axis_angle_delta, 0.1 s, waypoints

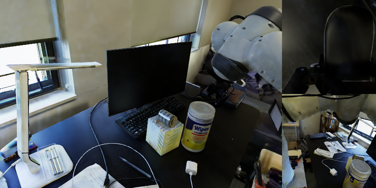R 432 -461 88, 28 25 -93, 76 -65 5, 71. Camera 235 516 616, 50 -72 -48, -80 -60 7

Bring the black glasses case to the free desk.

position: 2.1 -1.5 0.7; rotation: -0.65 0.15 0.75 10.6; gripper: 3.0
